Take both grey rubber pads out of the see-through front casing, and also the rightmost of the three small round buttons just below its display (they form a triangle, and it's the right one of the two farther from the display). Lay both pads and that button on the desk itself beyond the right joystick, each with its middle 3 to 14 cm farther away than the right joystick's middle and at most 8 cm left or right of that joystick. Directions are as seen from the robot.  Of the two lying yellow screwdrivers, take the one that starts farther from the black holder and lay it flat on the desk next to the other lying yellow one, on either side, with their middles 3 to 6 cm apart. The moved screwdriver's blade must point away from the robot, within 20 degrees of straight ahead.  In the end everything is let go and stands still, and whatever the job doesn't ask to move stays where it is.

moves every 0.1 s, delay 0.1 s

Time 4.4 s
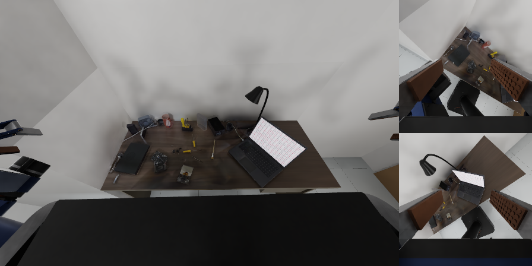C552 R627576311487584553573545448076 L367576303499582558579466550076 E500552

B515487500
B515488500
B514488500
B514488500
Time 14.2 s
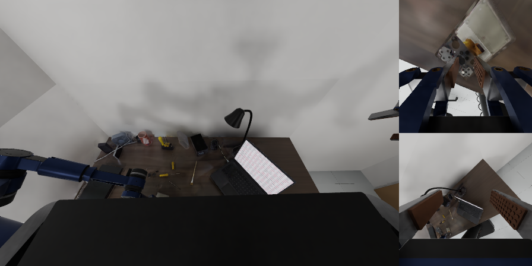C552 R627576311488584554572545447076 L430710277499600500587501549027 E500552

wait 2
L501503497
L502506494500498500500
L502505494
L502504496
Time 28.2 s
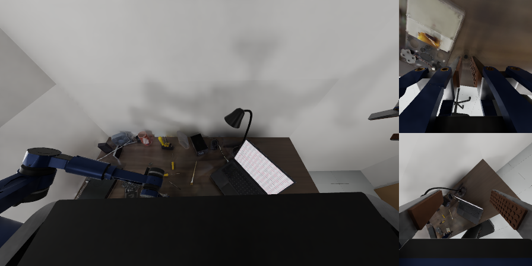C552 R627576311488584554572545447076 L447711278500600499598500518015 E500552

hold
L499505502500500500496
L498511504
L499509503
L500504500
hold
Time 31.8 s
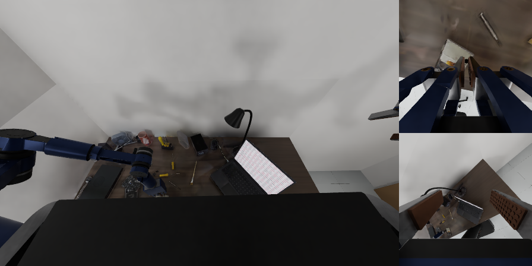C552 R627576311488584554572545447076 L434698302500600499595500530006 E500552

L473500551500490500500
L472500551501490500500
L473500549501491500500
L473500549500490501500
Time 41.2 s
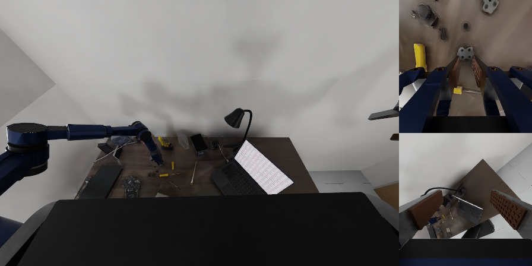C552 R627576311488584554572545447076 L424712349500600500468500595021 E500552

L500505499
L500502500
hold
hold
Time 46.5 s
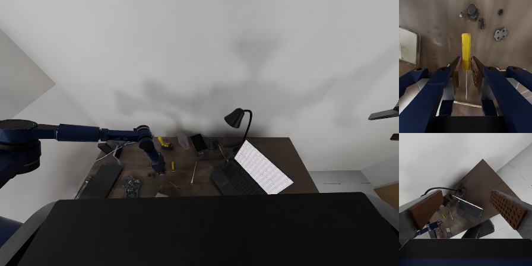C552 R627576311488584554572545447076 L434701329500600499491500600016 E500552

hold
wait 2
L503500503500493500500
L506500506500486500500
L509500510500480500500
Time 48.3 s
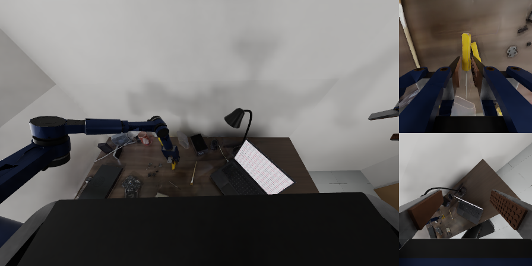C552 R627576311488584554572545447076 L451702347499600500400499499016 E500552

L509506508500477500500
L506517505500488500500
L504527504
L502523500
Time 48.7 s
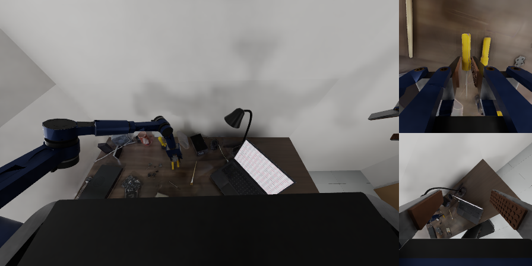C552 R627576311488584554572545447076 L453708350499600500401499484016 E500552

L501515498
L501509499
L501505499
hold
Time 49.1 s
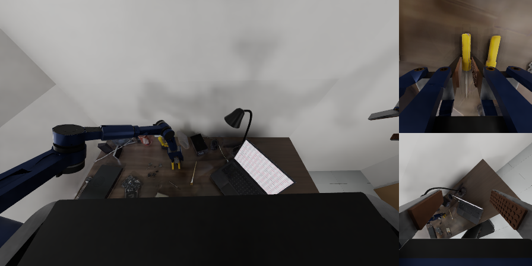C552 R627576311488584554572545447076 L454713350499600500401499484016 E500552

hold
hold
hold
L500500500500500500514
L500500500500500500510
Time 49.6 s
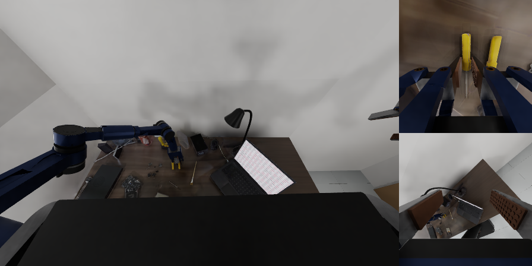C552 R627576311488584554572545447076 L454713350499600500401499484019 E500552

L499500500500500500506
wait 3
L500497501
L500493501
L500480501
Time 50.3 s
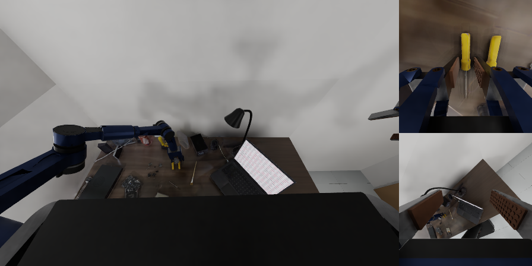C552 R627576311488584554572545447076 L454711350499600500401499484026 E500552

L500469501
L499460502501500500540
L500455502501500500540
L500463503500500499538
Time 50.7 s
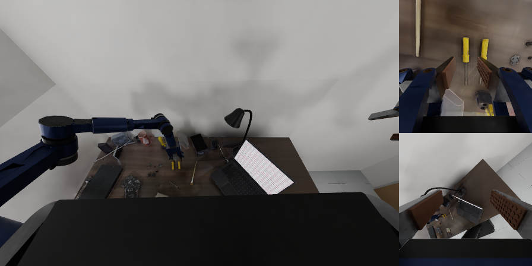C552 R627576311488584554572545447076 L454694350499600500401499484062 E500552

L500472502500500499519
L499484502501500500508
L500493501
L500497500
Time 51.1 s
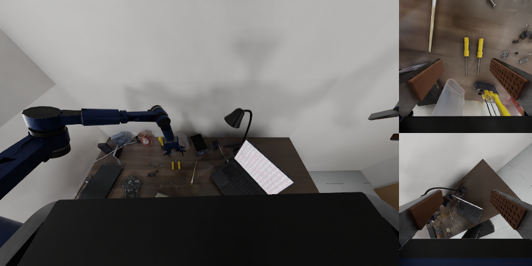C552 R627576311488584554572545447076 L454688350500600500401500484074 E500552

hold
hold
hold
hold
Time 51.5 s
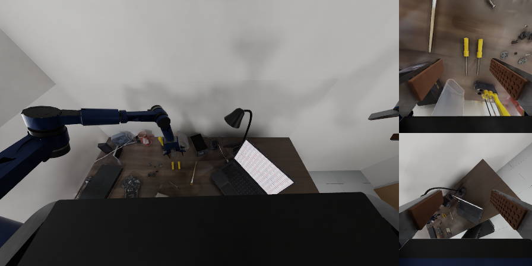C552 R627576311488584554572545447076 L454688350500600500401500484074 E500552

hold
hold
hold
hold
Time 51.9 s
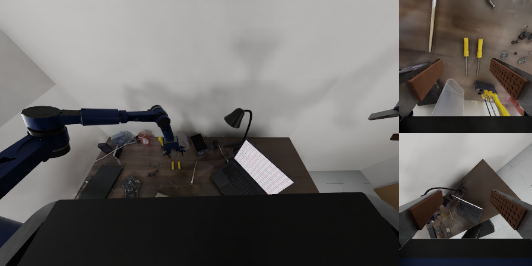C552 R627576311488584554572545447076 L454688350500600500401500484074 E500552

hold
hold
hold
hold
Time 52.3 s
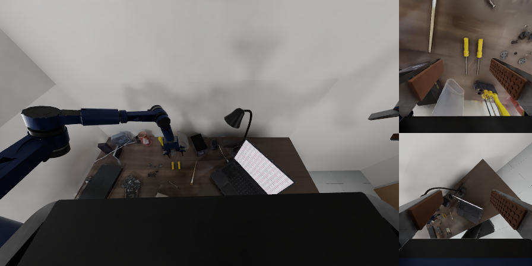C552 R627576311488584554572545447076 L454688350500600500401500484074 E500552

done
